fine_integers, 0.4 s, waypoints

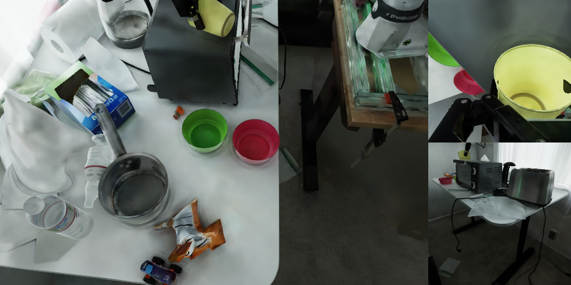R 254 -506 241, 16 36 -92, -90 43 1, 72. Camera 793 -419 663, -46 -8 -88, -13 99 -2
25439,-50600,24106,-14863,23602,3144,7194

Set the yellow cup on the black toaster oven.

25594,-50986,23602,-14871,23588,3020,8820
